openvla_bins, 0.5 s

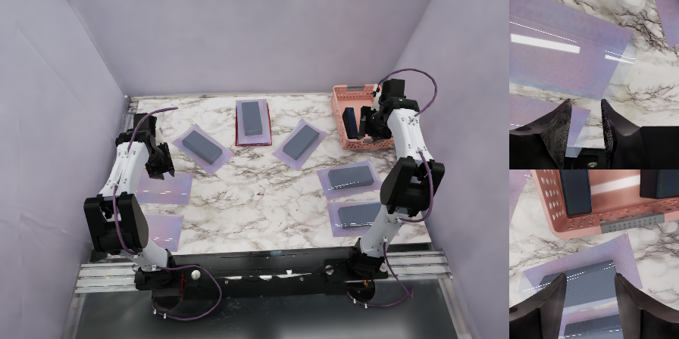R 403 -120 999, 4 4 100, 99 11 -4, 51. L -301 12 953, 0 21 98, 95 -31 7, 30. Camera 959, 1 -49 -87

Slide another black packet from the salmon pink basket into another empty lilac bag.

127 114 153 137 126 121 152 95 120 131 111 123 129 88
